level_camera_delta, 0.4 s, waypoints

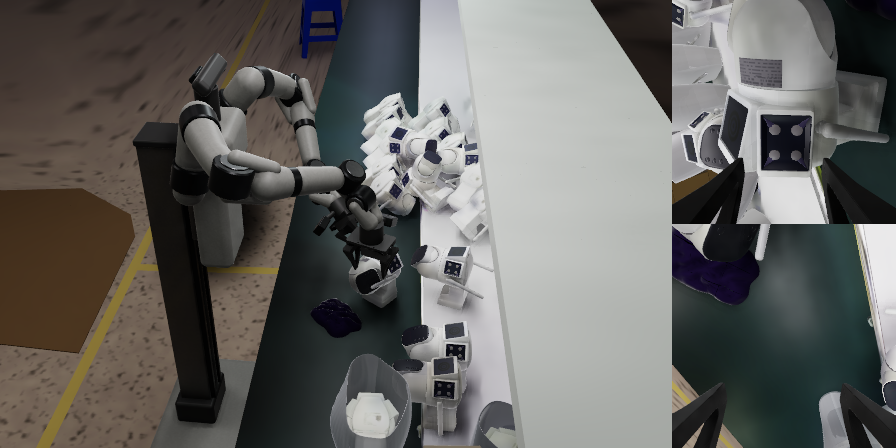R 82 1030 1313, 0 100 0, 88 0 -47, 72. L 73 1121 1552, 55 55 -62, -43 83 36, 49. Camera 1278, 0 56 83, 100 0 0

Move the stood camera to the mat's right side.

R500500500500500500501 L510463567532502509512
